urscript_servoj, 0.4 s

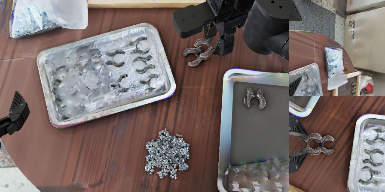R joints -52 -50 58 -91 22 29 89, 507 -285 46, 0 0 -100, 99 15 0, 38. L joints 3 8 6 -145 1 82 -16, 481 219 129, 79 -16 -59, -17 -98 3, 108. Camera 136 -10 945, 30 -8 -95, -26 -96 0
servoj([-0.9037, -0.8668, 1.0184, -1.5949, 0.3890, 0.4979, 1.5527]) # right
rq_move(166) # right
servoj([0.0452, 0.1373, 0.0981, -2.5257, 0.0200, 1.4290, -0.2829]) # left
rq_move(0) # left

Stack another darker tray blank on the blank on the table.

servoj([-0.9006, -0.8437, 1.0292, -1.6091, 0.4035, 0.5330, 1.5524]) # right
rq_move(255) # right
